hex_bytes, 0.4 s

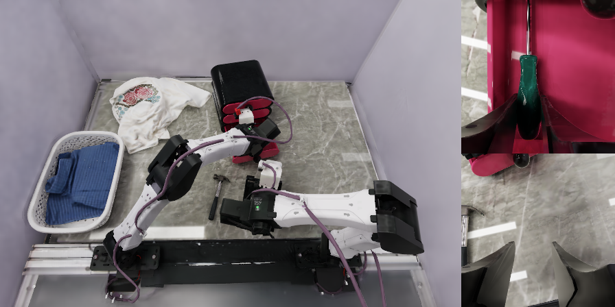R 106 737 292, 17 56 81, 98 -2 -19, 47. L 51 824 509, -22 71 67, 96 5 26, 27. Camera 860, 2 86 50, 100 -2 0

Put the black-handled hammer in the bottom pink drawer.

8008008008008008006E07FC80380B7ED80E80AFFF
